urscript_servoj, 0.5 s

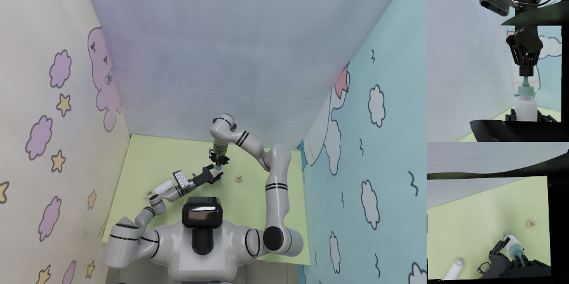R joints 87 89 -122 -60 -97 -100 -104, 368 -66 243, 0 1 -100, -34 -94 0, 7. L joints -16 -123 118 44 -152 -52 145, 370 -66 154, 50 -87 0, -87 -50 -1, 42. Camera -95 -13 1316, 47 -2 -88, -1 -100 2
servoj([1.5198, 1.5539, -2.1251, -1.0465, -1.6923, -1.7506, -1.8197]) # right
rq_move(228) # right
servoj([-0.2723, -2.1489, 2.0578, 0.7696, -2.6558, -0.9075, 2.5259]) # left
rq_move(82) # left

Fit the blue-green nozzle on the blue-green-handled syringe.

servoj([1.5125, 1.5612, -2.1300, -1.0455, -1.6985, -1.7412, -1.8200]) # right
rq_move(255) # right
rq_move(255) # left
